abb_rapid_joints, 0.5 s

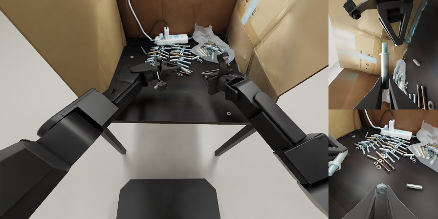R joints -18 27 30 -90 -33 2 29, 629 -142 117, 79 44 -43, 48 -88 -2, 16. L joints 39 -8 -45 44 -46 8 57, 656 -37 131, 21 -98 7, -21 -11 -97, 10. Torso joints 60. Base. Camera 220 25 555, 50 0 -87, -1 -100 0
T_ROB_R: MoveAbsJ [-18.1,26.6,30.2,-90.3,-32.7,1.7,28.5], vmax, fine, tool0;
T_ROB_R: g_MoveTo 15.9;
T_ROB_L: MoveAbsJ [39.5,-8.2,-45.0,44.4,-45.5,7.8,57.1], vmax, fine, tool0;
T_ROB_L: g_MoveTo 9.7;
Set_torso [60.0];
Set_base [0.0,0.0,0.0];

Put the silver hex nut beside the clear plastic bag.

T_ROB_R: MoveAbsJ [-24.6,23.2,31.0,-79.0,-32.9,0.2,34.0], vmax, fine, tool0;
T_ROB_R: g_MoveTo 0.0;
T_ROB_L: MoveAbsJ [39.6,-8.3,-45.0,44.8,-45.4,7.4,56.8], vmax, fine, tool0;
T_ROB_L: g_MoveTo 0.0;
